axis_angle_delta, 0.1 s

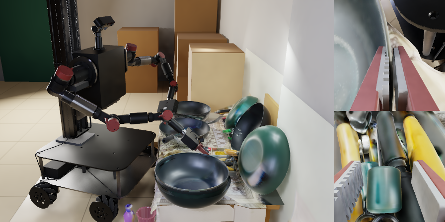R 641 -47 88, 78 5 -62, 18 -97 14, 37. L 271 300 80, 1 -68 -73, -91 29 -28, 3. Camera 978 -1620 909, -32 88 -34, 94 34 0

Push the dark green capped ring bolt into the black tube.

right position: 0.1 0.0 -0.5; rotation: -0.81 0.45 0.36 0.3; gripper: 3.6
left position: 0.2 0.2 0.1; rotation: 0.03 -0.16 0.99 0.4; gripper: 0.0
